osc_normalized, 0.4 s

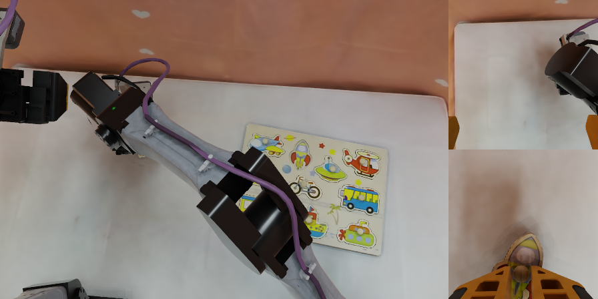R 338 160 51, 33 7 -94, 18 -98 -1, 11. L 280 274 319, 48 0 -88, -2 -100 -1, 93. Camera 24 -26 813, 37 3 -93, 8 -100 0

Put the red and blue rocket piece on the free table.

[-0.006, 0.007, -0.090, 0.003, 0.005, 0.003, 1.00, 0.000, 0.000, 0.000, 0.000, 0.000, 0.000, -1.00]
